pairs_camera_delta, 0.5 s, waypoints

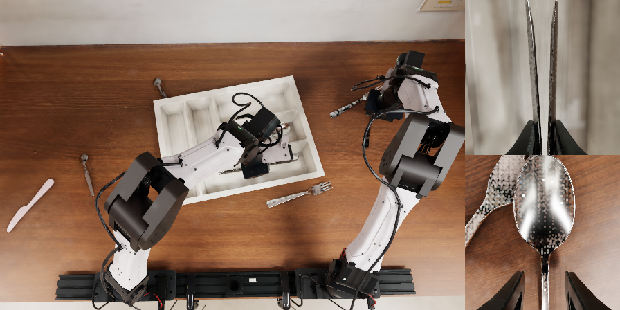R 430 -125 961, 6 18 98, 94 32 -12, 30. L 75 27 878, 29 25 92, 19 93 -32, 14. Camera 882, 0 -35 -94

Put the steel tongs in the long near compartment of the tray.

R: position x=-1 y=+9 z=+9 rotation rx=-1.6 ry=-0.5 rz=+0.2 grip=+1 | L: position x=-9 y=+16 z=+22 rotation rx=-3.1 ry=-2.6 rz=+0.4 grip=-14
